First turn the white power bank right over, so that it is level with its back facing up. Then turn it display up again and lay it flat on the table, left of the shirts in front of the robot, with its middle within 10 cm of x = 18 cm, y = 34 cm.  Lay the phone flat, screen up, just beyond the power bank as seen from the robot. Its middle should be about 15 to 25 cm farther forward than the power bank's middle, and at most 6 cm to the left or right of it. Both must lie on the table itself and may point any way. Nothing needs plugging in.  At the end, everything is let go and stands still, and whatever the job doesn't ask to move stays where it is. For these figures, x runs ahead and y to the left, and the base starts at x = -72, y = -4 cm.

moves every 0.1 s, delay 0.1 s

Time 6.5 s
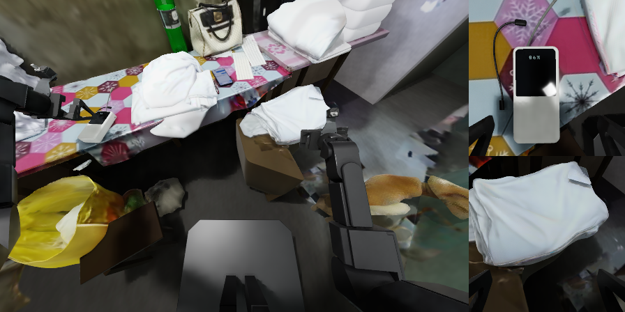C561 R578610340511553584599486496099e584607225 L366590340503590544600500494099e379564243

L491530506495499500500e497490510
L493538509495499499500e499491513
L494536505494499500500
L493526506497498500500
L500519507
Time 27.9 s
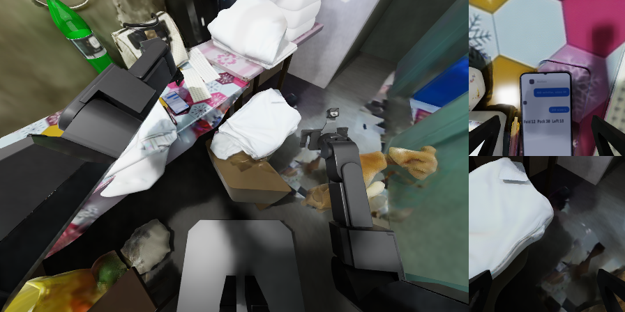C561 R580608339512553584599486496099e585605224 L429597387477593528577500564088e426552301

L501501503
L502496503
L504495503
L504496503
L504496503
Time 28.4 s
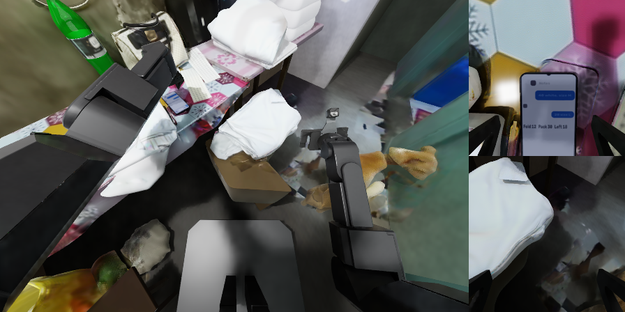C561 R580608339512553584599486496099e585605224 L428599387477594526576501565088e427551302

L503497502
L502498501
hold
hold
L500510501
L499520502
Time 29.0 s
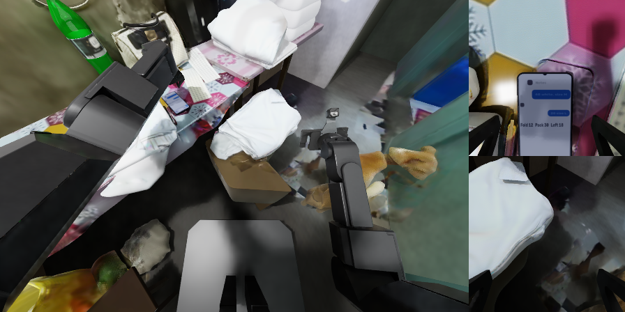C561 R580608339512553584599486496099e585605224 L429598388477594527576500565088e428551302

L500525499
L499525497
L498520497
L498517496
L499514496
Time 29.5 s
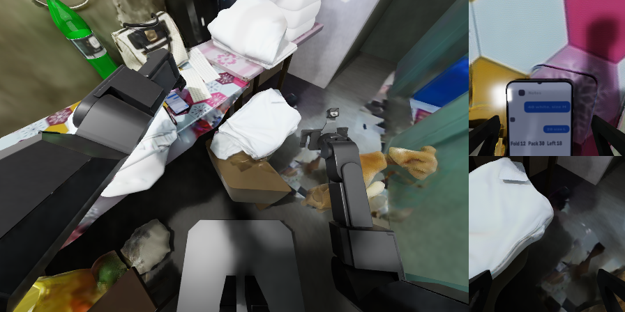C561 R580608339512553584599486496099e585605224 L428605390477593528576499565088e431552303

L499512497
L500510497498501499462
L500508496498500499462
L500506497499500500476
L500506497499500500479
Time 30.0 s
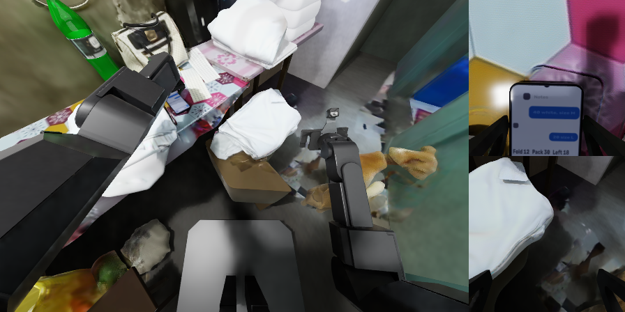C561 R580608339512553584599486496099e585605224 L428607390478594527576499564071e432552303

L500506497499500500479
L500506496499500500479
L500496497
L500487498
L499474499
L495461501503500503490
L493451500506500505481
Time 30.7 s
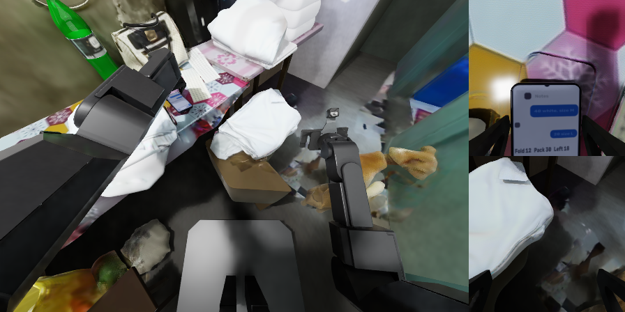C561 R580608339512553584599486496099e585605224 L431605388480595524576499565069e431552303

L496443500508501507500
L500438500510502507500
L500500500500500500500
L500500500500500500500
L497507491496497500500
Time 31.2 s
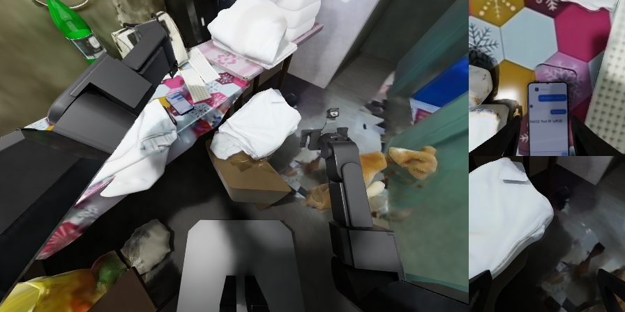C561 R580608339512553584599486496099e585605224 L430587387475592530576499565049e424548302

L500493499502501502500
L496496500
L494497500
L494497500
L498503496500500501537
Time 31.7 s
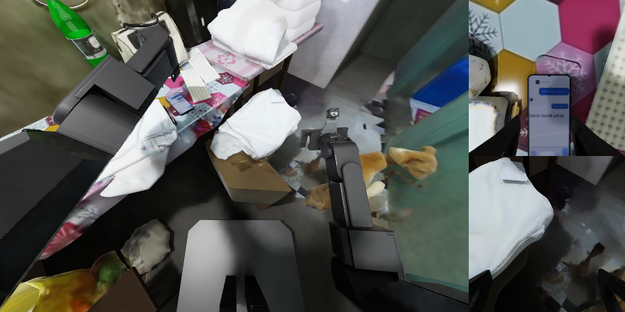C561 R580608339512553584599486496099e585605224 L432588386475593528575500566049e425549302

L504510493500500500537
L512518490499501500524
L517526486498501499505
L517524488
L517518491e501504498
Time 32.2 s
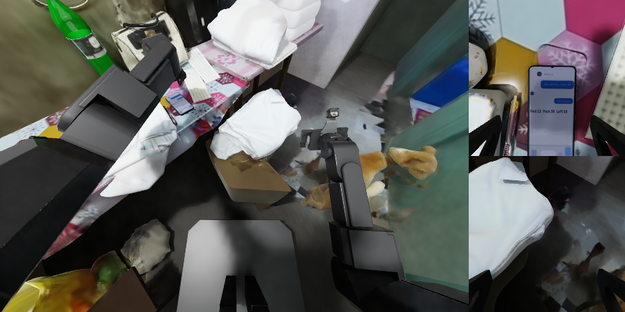C561 R580608339512553584599486496099e585605224 L434593382476593528574500567085e425553300

L514510495e500498501
L505500499500503502500
L499497501
L497497501
L498497501
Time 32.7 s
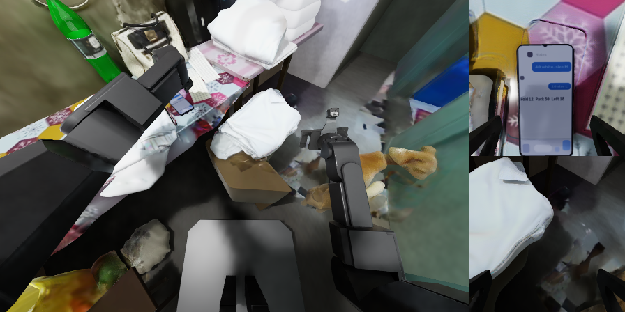C561 R580608339512553584599486496099e585605224 L439598379477594527576500565085e425554300

L498498501
L499498501
L499498501
hold
L500498501
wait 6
L499509501
L499517502499500499500
L501523499497499498500
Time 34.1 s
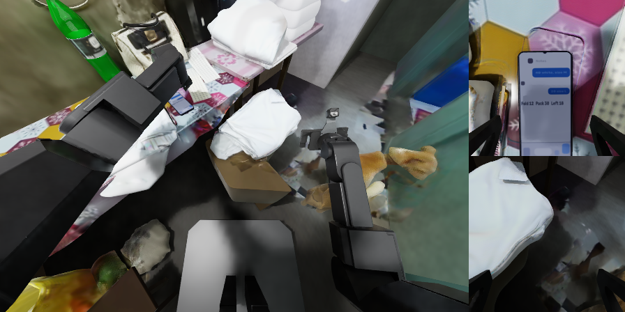C561 R580608339512553584599486496099e585605224 L437597381476593529576499565085e425554300

L503525497497499499500
L508525496497500499500
L509525495496501498500
L507520495496500498500e505503501
L505518495497500499500e504502501
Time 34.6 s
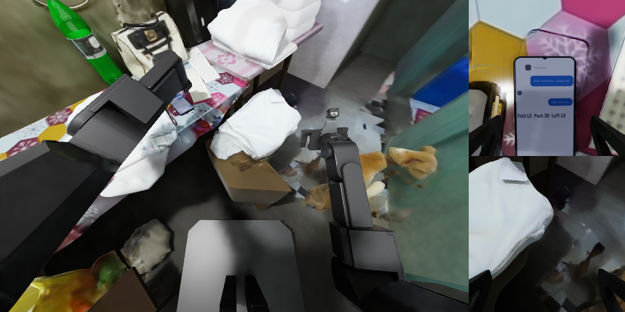C561 R580608339512553584599486496099e585605224 L437603382478593528576498565085e427555300

L502515497
L502515496
L503514496
L505515496
L506515496
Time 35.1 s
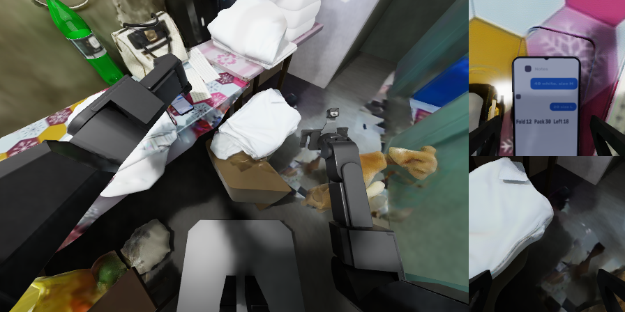C561 R580608339512553584599486496099e585605224 L436605383477593528575498566085e427555300

L508514495497500499500
L508512495497500499500
L508511495
L507510496
L507510496
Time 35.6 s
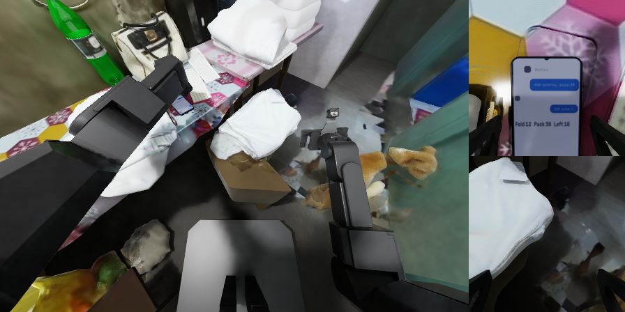C561 R580608339512553584599486496099e585605224 L436606383477593528575499566085e428555300

L506509496
L502507496
L500505498
hold
hold
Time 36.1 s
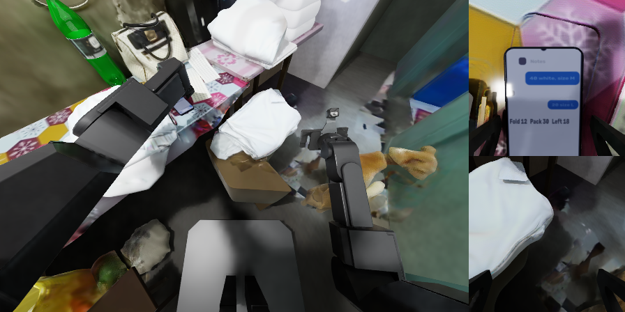C561 R580608339512553584599486496099e585605224 L437608382477594526575500566085e429556300

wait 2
L501501500
L501503500
L500502500500500500464
L500502499500500500464
L499501499500500500478
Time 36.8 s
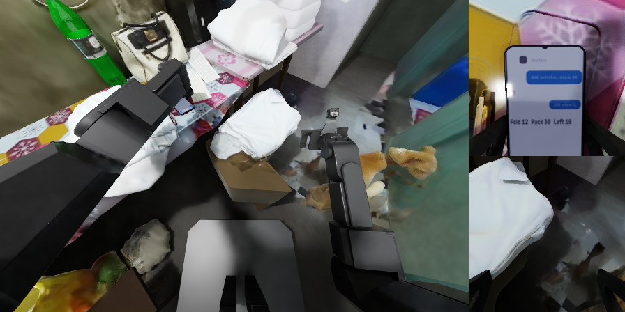C561 R580608339512553584599486496099e585605224 L438609382477594526576500565072e429557300

L499501499500500500479
L498501499500500500479
L498501500500500500479
L498501499
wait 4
L500493500
L500485500
L499470501
L496456504504500503490
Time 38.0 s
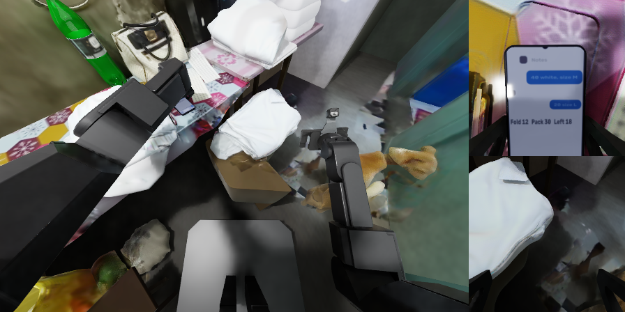C561 R580608339512553584599486496099e585605224 L439608380479595523576500566071e428556300

L496440507508501505490
L500428510510502506490
L504425509511502506490
L504429506511502506490e484452509
L502452506508502505490e488464506
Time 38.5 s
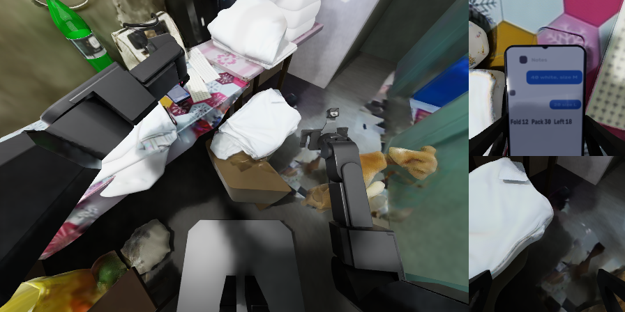C561 R580608339512553584599486496099e585605224 L439588377474592528574501567071e422547301

L496468507506502505490
L499486505503501501490
L498489504
L498490503
L497490503
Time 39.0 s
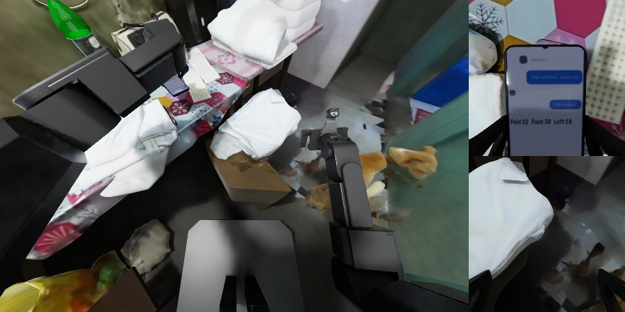C561 R580608339512553584599486496099e585605224 L440581378470590532576502565071e420541303

L497490503
L498491503
L500492503
L501496502
hold
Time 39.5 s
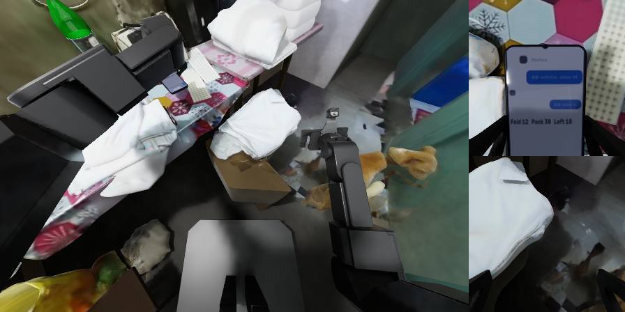C561 R580608339512553584599486496099e585605224 L439579379470589534576501565071e419539302

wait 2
L496491497501499500490
L493481494502498501490
L480468488504498503490
L470462484505498505490e468460489
L457466476505498505490
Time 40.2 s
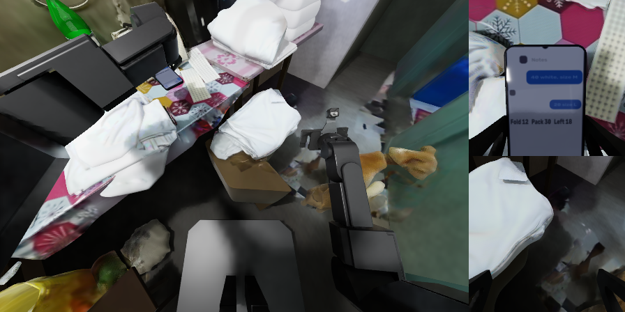C561 R580608339512553584599486496099e585605224 L435571375469588535574500567071e414533300

L450469472506498506490
L447484467504498504490
L446491467503499504490
L447497467
L446501467501499501490e461497456
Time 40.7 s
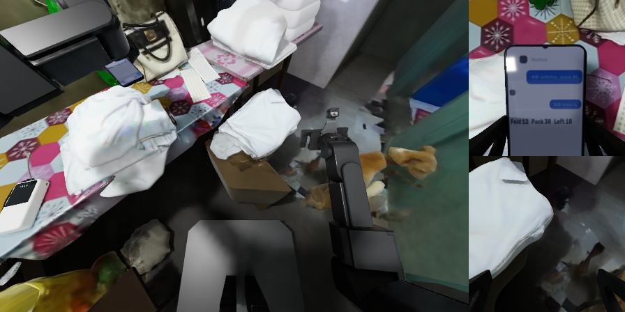C561 R580608339512553584599486496099e585605224 L412559363461583540571500571071e394523288

L445505465e465496454
L443501466500498503490
L444503467499497500490
L444509466498497499490
L442508466499497499490
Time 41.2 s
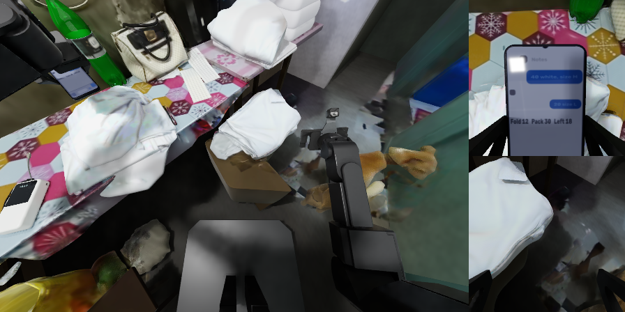C561 R580608339512553584599486496099e585605224 L382559347459582540570500572071e377521263

L440506465499496499490
L440507465498496498490
L438508466497495498490
L434508465497494499490
L433509464497494499490
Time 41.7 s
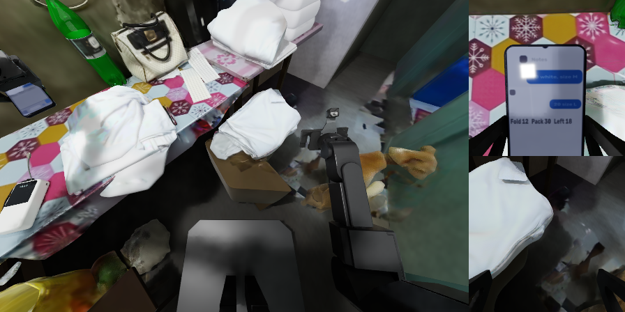C561 R580608339512553584599486496099e585605224 L356561333462584538569498572071e369519242

L434513463496494498490
L434517463496494498490
L438529467495493497490
L442539468494493496490
L456555476493495495490
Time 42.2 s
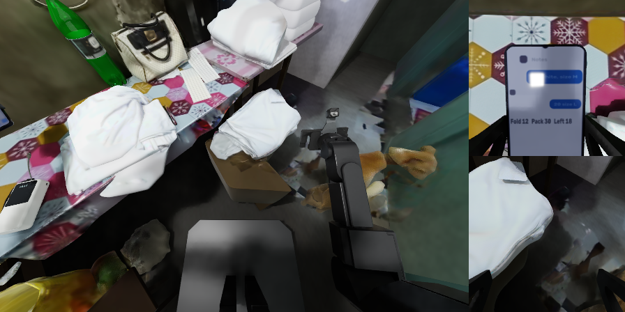C561 R580608339512553584599486496099e585605224 L330569320465587534567497574071e367515232

L466564480491495494490
L480570488491497493490
L488568493493498493490e506537527
L489555491494497496490e506533520
L489543490496495497490
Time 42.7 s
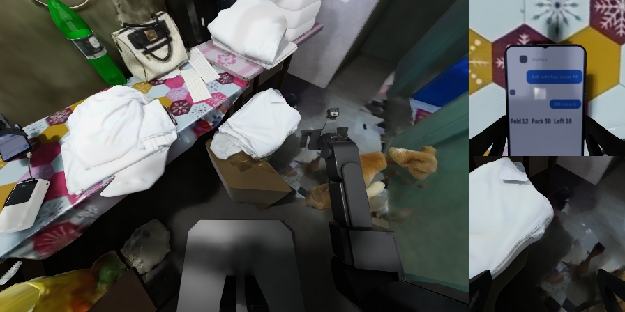C561 R580608339512553584599486496099e585605224 L319596316473593525566499575071e369524240

L492529493498497499490
L492522492
L495518493
L497518492
L500517495
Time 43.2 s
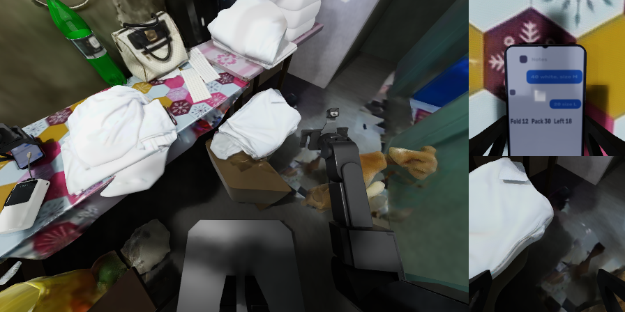C561 R580608339512553584599486496099e585605224 L316605315473594523563499577071e370531245

L501516495
L499511494
L499509493
L499508493
L499507493
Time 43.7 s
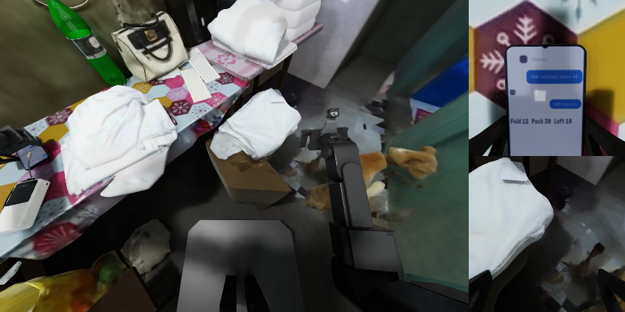C561 R580608339512553584599486496099e585605224 L316608315474594523564499577071e371532246

L499507494
L499507494
L499505496
L500504498
L501504499
L501504499
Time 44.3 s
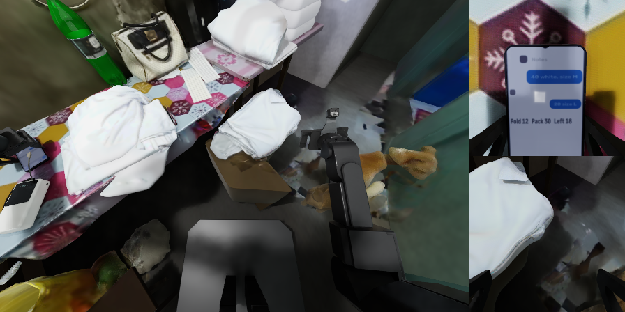C561 R580608339512553584599486496099e585605224 L316609314474594522563499578071e371532246

L502504499
L502503499
L502503499
L502502501
L502502501
L502502501
L502502501
L502502501
L502502501
L502502501
L502502501
L502502501
L502502501
L502502501500501499525
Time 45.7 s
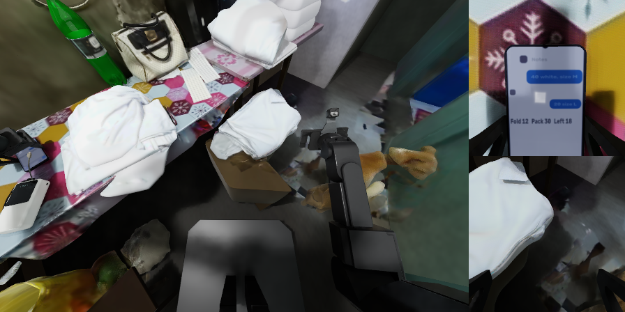C561 R580608339512553584599486496099e585605224 L316609314474594522563499578071e371533246

L502502501500501499525
L501501500500500500522
L497502496499499500505
L497502496
L497502496
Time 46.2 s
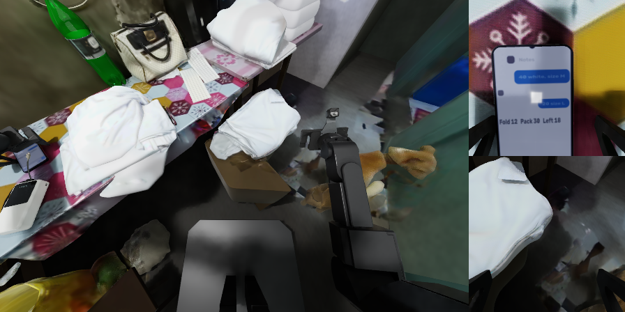C561 R580608339512553584599486496099e585605224 L317609315475594524564498577094e371532245

L497502496
L498487494
L499471493
L501451491501500502500
L498436488503500504500
L502433484504501505500
L509436486505501504500
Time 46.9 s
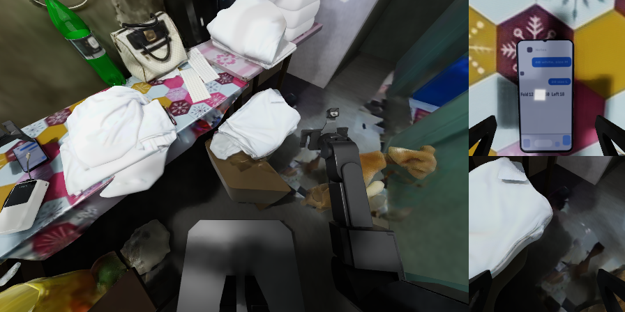C561 R580608339512553584599486496099e585605224 L319595310473594521562500578095e368523238

L514439485504503505500
L514438486505502505500
L507458490503502504500
L502477497502502502500
L500492500
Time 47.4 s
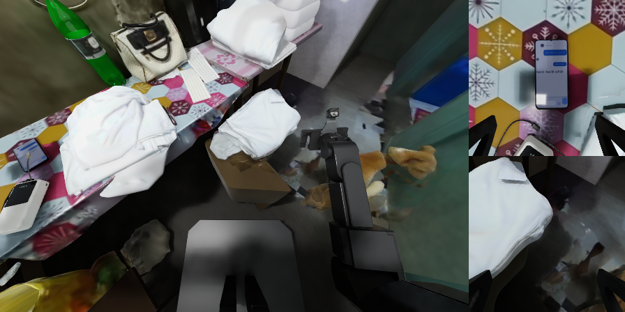C561 R580608339512553584599486496099e585605224 L323574304468591526563500578095e367507224

L499493500
L499493500
L499493500
L499494500
L499494499
L499496500
L499496499
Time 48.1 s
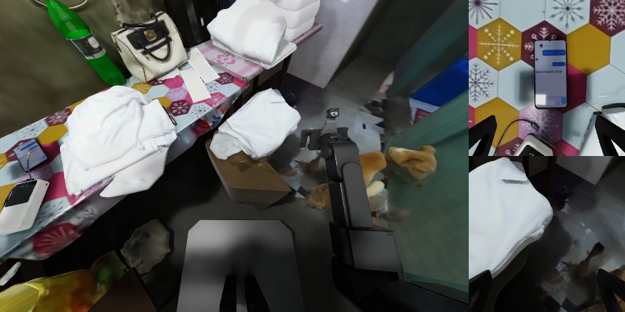C561 R580608339512553584599486496099e585605224 L324574304468591526563500577095e367507224

L497496498
L497496499
L499498500
hold
hold
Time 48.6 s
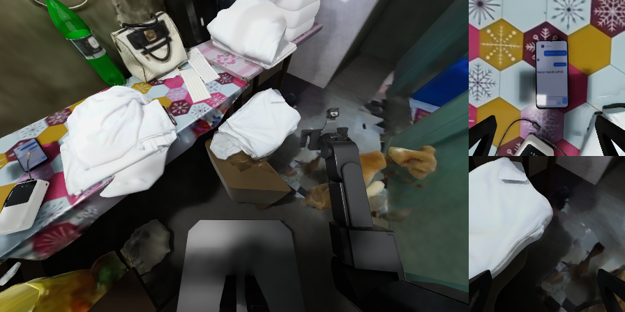C561 R580608339512553584599486496099e585605224 L323573303468591526563500578095e368507224

hold
hold
hold
hold
hold
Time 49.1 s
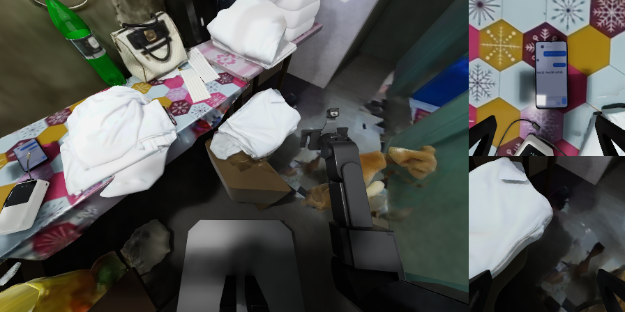C561 R580608339512553584599486496099e585605224 L323573304468591526563500578095e368507224

hold
hold
hold
hold
hold
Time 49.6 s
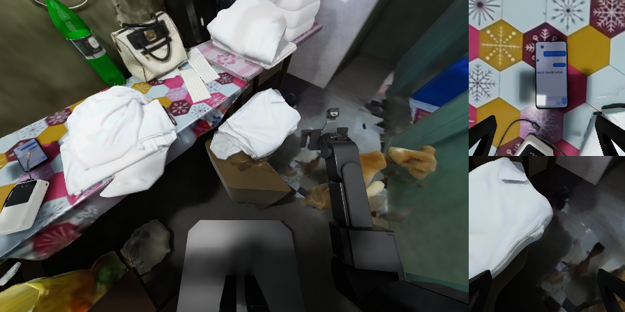C561 R580608339512553584599486496099e585605224 L323573304468591526563500578095e368507224

done
